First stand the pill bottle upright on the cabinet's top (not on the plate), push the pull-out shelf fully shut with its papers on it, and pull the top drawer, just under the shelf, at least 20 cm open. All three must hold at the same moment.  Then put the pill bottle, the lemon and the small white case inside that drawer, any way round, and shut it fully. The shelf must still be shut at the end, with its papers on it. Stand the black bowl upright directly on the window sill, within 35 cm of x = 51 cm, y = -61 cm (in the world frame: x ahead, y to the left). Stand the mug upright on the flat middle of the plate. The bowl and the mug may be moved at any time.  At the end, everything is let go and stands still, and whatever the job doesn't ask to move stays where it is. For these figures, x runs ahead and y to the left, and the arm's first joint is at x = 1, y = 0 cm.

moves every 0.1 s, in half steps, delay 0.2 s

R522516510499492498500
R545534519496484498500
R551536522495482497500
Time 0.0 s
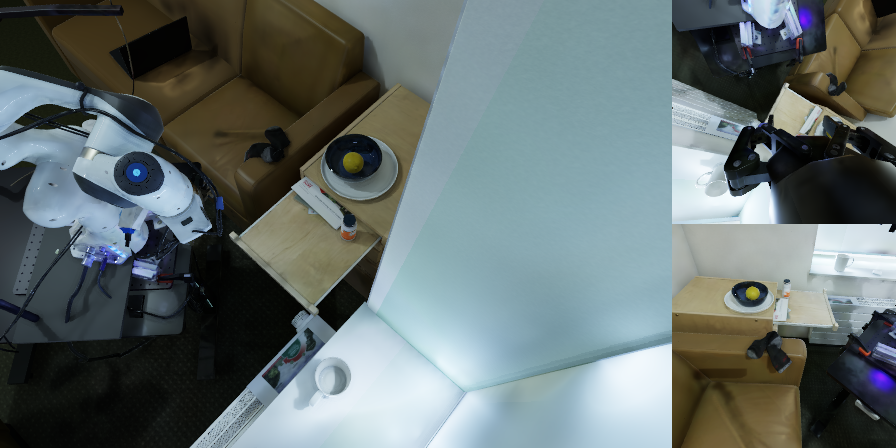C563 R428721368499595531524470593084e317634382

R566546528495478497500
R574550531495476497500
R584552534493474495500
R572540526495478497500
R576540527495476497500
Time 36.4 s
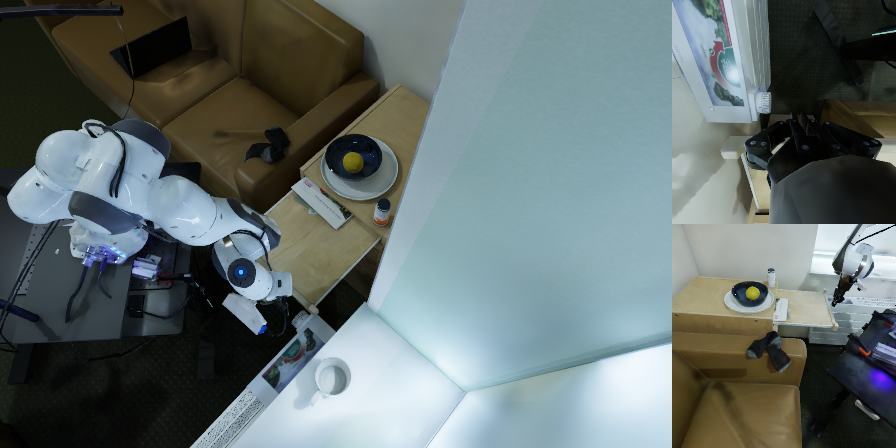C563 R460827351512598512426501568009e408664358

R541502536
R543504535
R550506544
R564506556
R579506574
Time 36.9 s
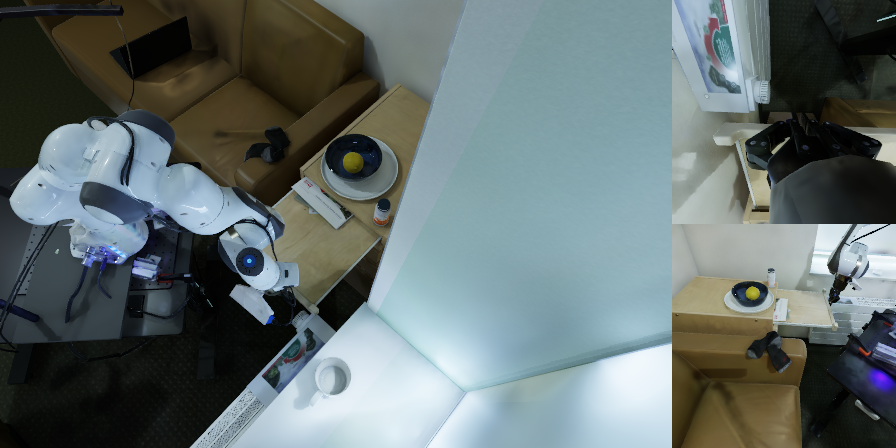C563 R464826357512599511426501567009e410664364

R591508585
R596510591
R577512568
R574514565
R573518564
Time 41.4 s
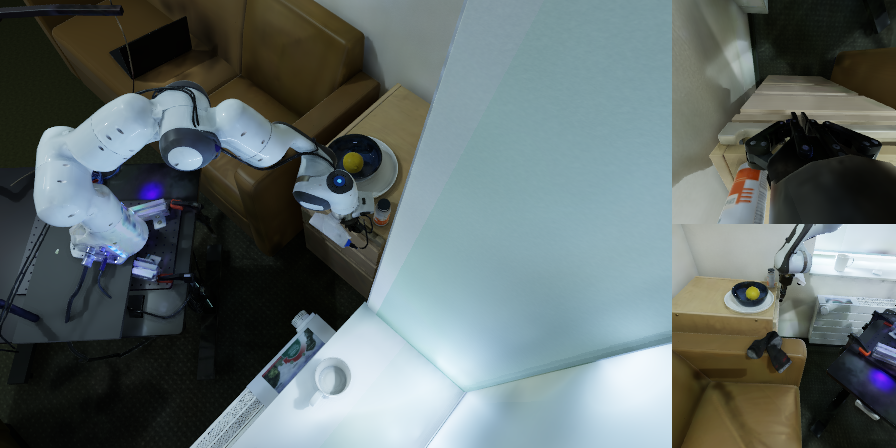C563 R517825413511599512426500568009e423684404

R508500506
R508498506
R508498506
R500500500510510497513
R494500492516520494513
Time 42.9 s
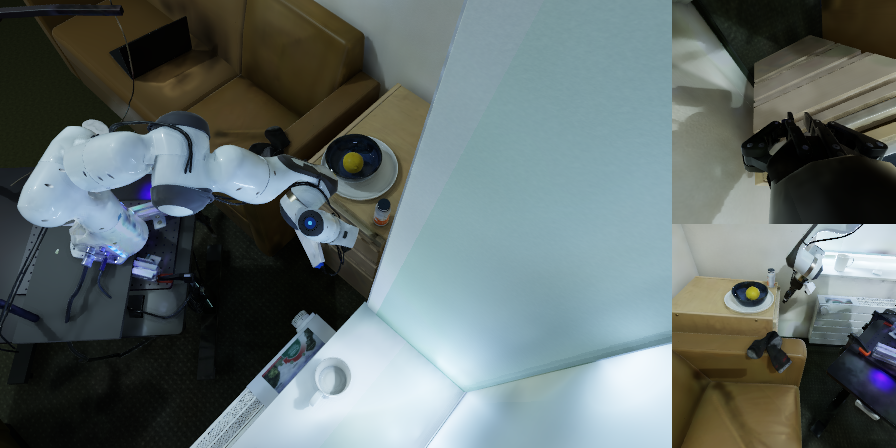C563 R514827407530589535462478590022e424685378

R472512501526536509500
R475514505526536509500
R484514509528536511500
R489514509529538512500
R495514510527538514500
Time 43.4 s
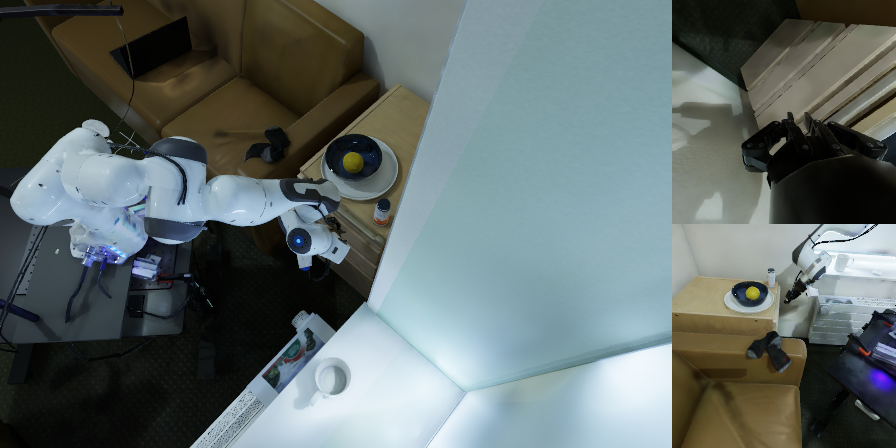C563 R512829406536582544486458590022e423690364

R496514511529540515500
R497514515529540515500
R497512515530538514500
R497514515529538515500
R498514513529538515500
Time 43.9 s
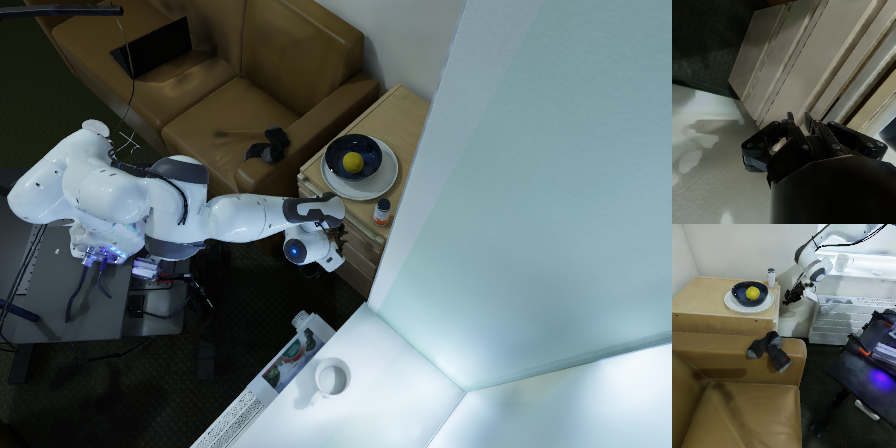C563 R513831408541576550512441580022e422697358

R493510511520528512500
R493508511520528512500
R495508512520530512500
R492504512516524510500
R492506512516522510500
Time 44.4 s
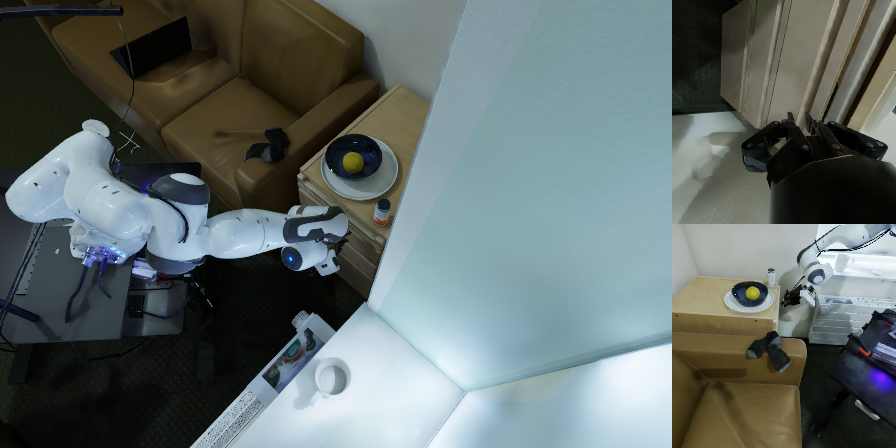C563 R515833410547570554533430563022e421705353

R490506513515520508500
R489502512509514508500
R486498512504506505500
R485496510
R484492509
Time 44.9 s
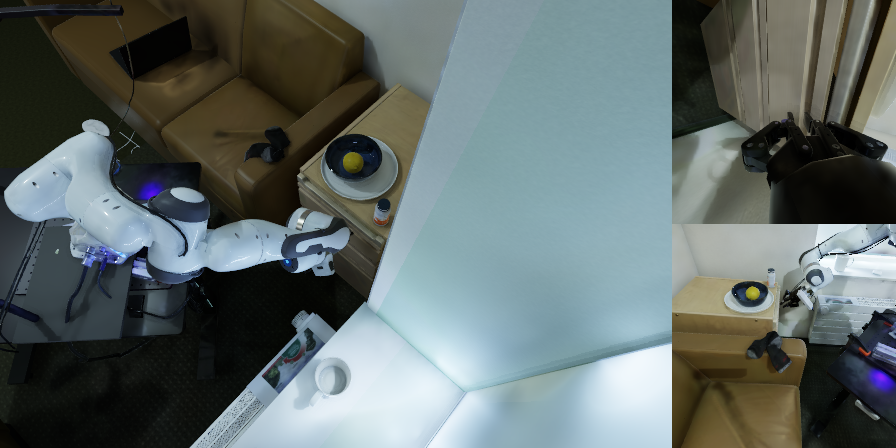C563 R517835410551567554545425549022e419711349

R482492510
R482492510
R482492510
R482494507
R484496503
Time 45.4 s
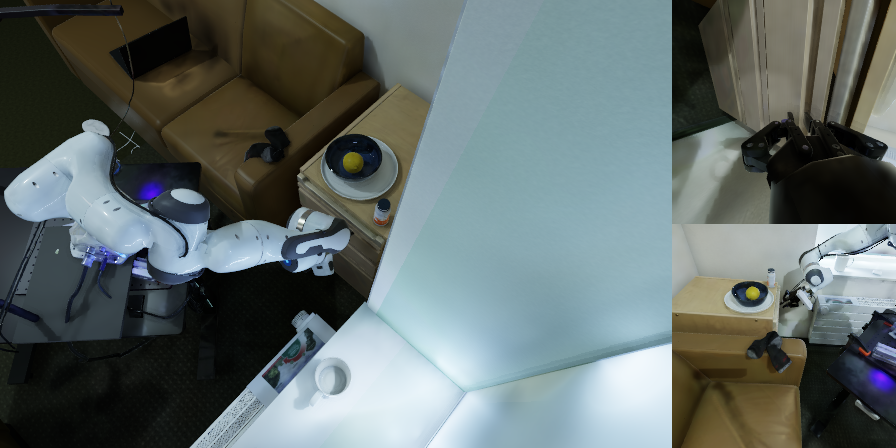C563 R517835411551567554547425548022e419712349

R489496499
R495494497
R499494496
R500494497
R500494500
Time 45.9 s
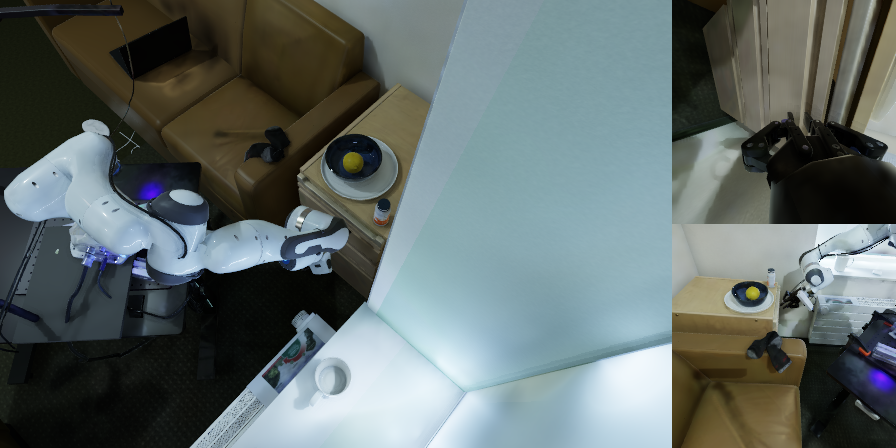C563 R515835412550567554546426549022e419711349

R501496502
hold
hold
hold
hold
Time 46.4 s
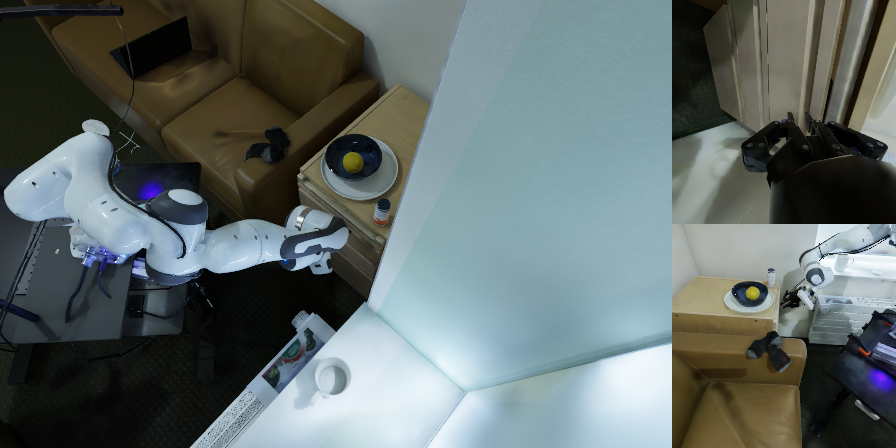C563 R515834411550567554545426550022e418711348

hold
R505506506
R509510511
R513514515
R517516517
R519518513
R519518507
R518516503
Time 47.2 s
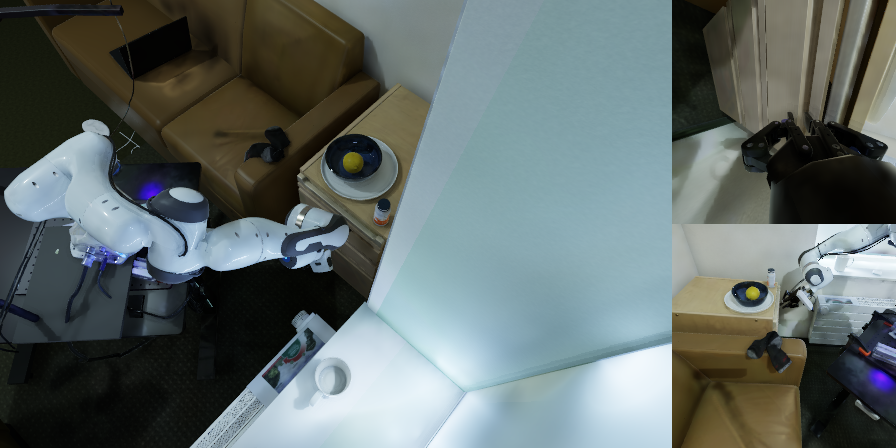C563 R515834413550568554545426550022e419711349

R516516500
R515514503
R515516503
R517518504
R516518507e511510525
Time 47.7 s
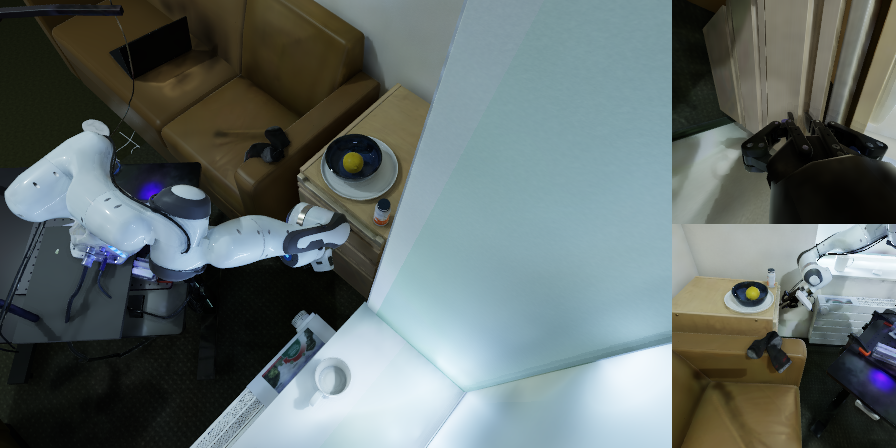C563 R516835414550568554546427550022e420711351

R516516510e511510525
R516516513
R516512510
R515508508
R514506507
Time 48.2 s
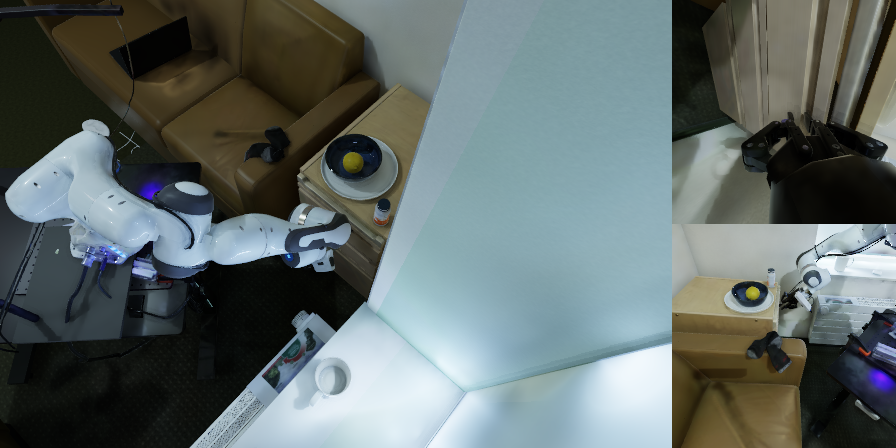C563 R517837414550568554546427550021e421711353

R511506507
R511504507
R511504507
R510504505
R507502505
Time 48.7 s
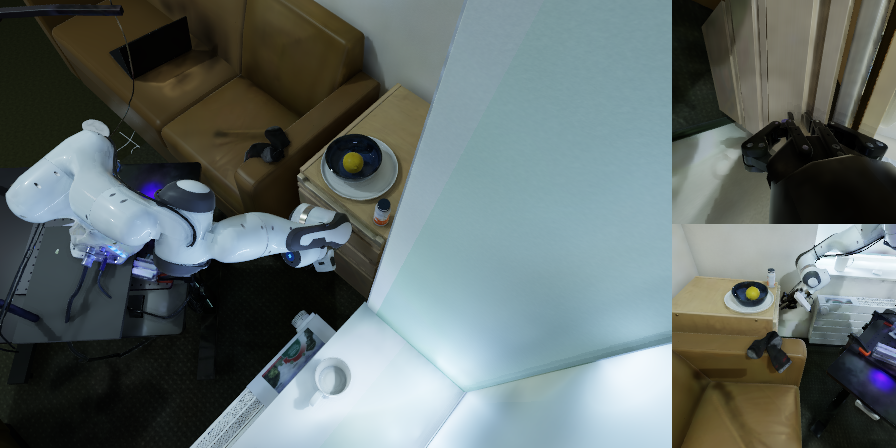C563 R517837414550568554546427550021e421712354

R507500505
R507500505
R505504503
R504508502
R503510500
R503514500
R502516499
R499520498
R496524495
R495528494
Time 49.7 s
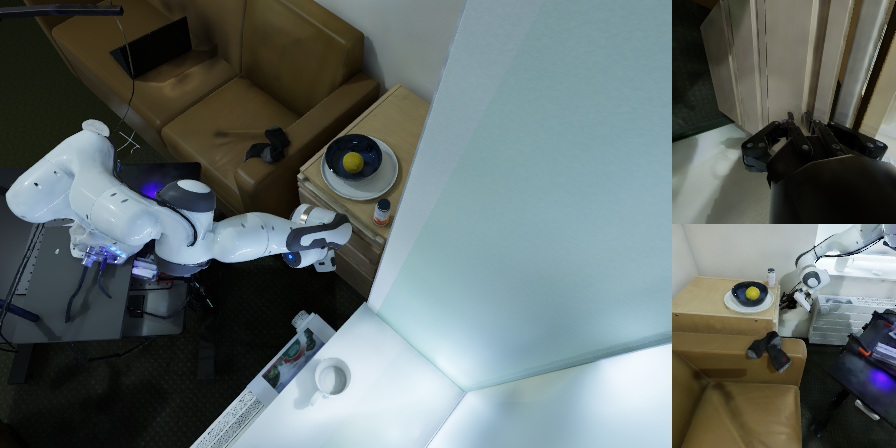C563 R518838415550568554546426550021e422712355

R492532491e501518504
R490536488e501518504
R482540479
R474542470
R460546456493498501500
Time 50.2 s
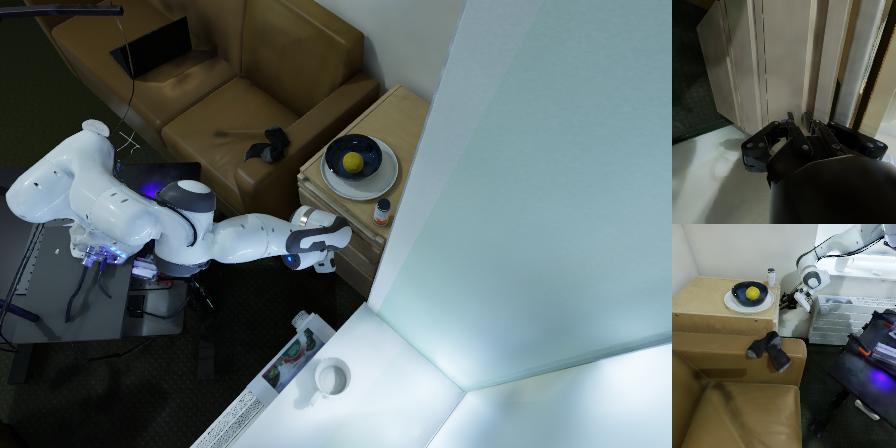C563 R518838415551566555546425547022e421712354

R445550439491500502500
R424548417490500503500
R406548399490500506500e465490435
R402548394488500508500e463486435
R391548385487500509500
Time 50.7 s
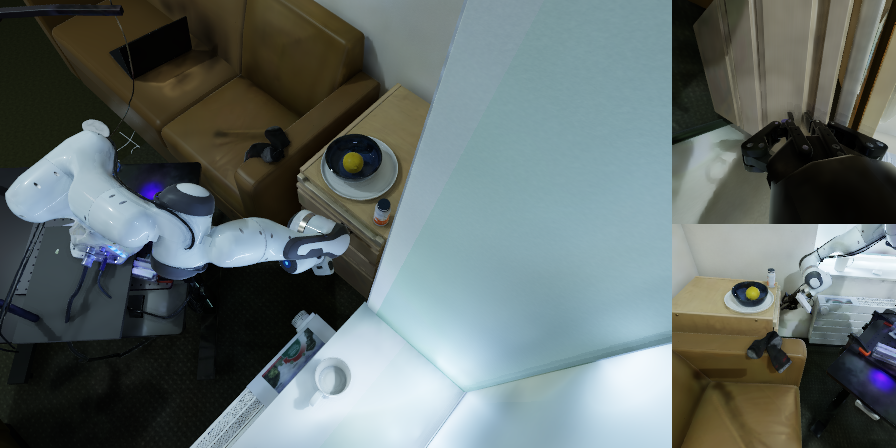C563 R516838413552564557544423546022e420712352

R407548400485500510500
R402548394485498510500
R407548400483498511500
R398546393483498511500
R389546382483498511500
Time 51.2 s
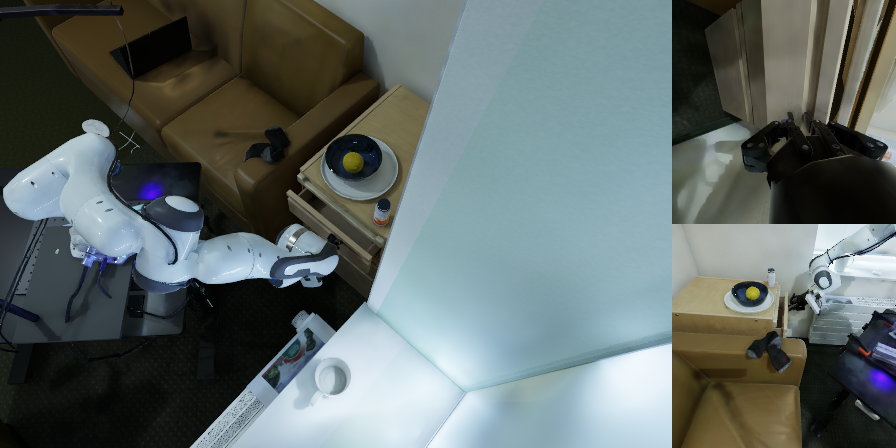C563 R508838403553563557544422545022e415709343

R402546397483498511500
R407546403483498511500
R403546399483498511500
R397546391482498510500
R398546393482496510500
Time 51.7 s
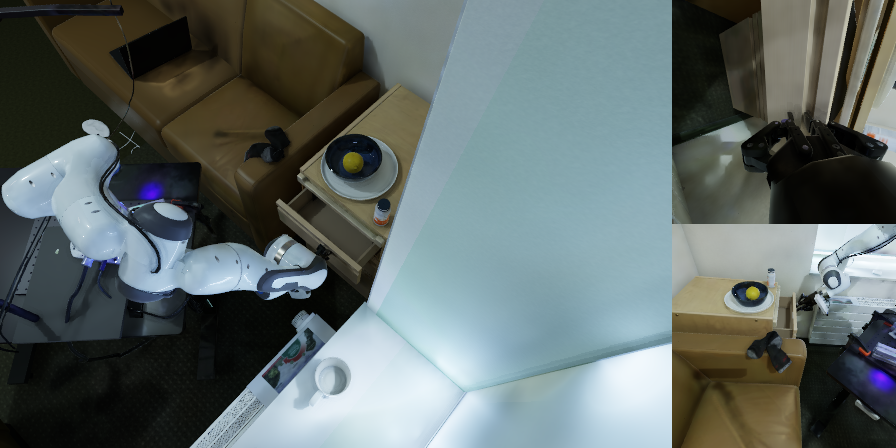C563 R499838394553564556545423545022e410704337

R393546387482496510500e464474465
R394546388483496511500
R398546393483498511500
R408544405483498511500
R415544412483498511500
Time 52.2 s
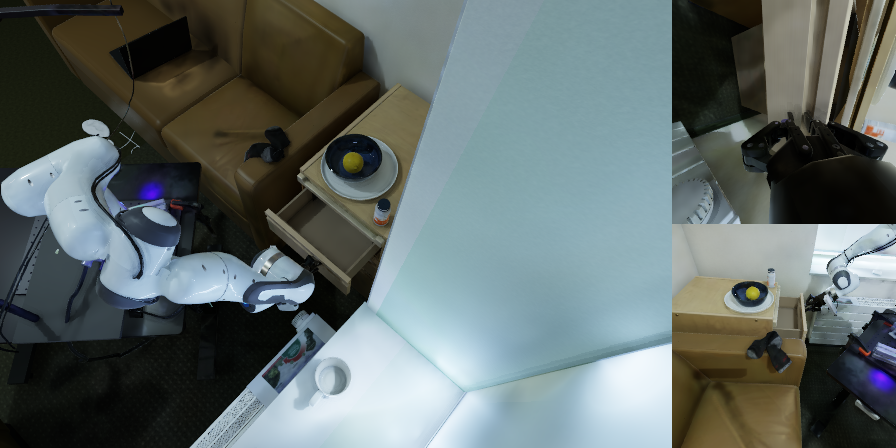C563 R490838384552564556545423546022e405700332

R423544422485498510500
R428544428485498510500
R432544432485496510500
R434544435485496510500
R435544437485498510500
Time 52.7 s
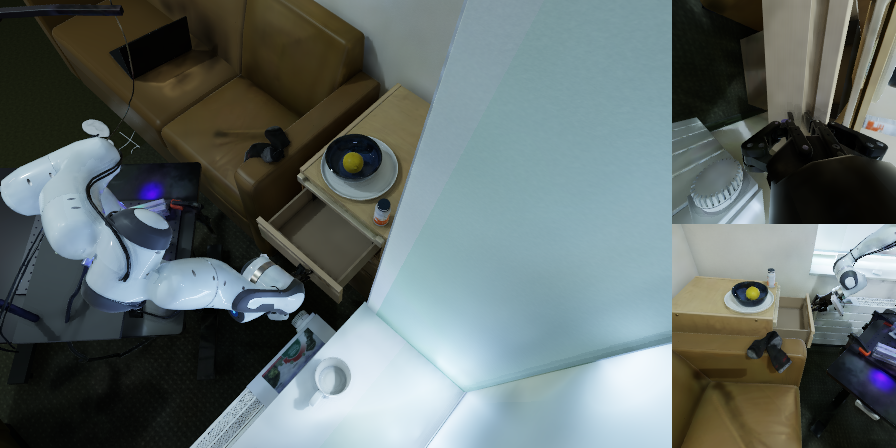C563 R483838377552565555546424547022e402696329

R435544437485498510500
R437544438487498509500
R439544441487498509500
R443544446487498509500
R447544450487498509500
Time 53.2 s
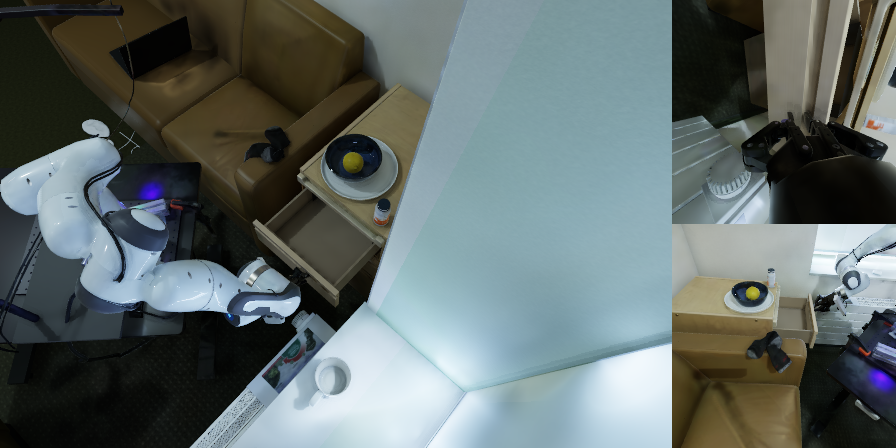C563 R481838374552566555546425547022e401695328

R451544452487496509500
R453544454487496509500
R453544454487496509500
R451544455487498509500
R451544455488498510500
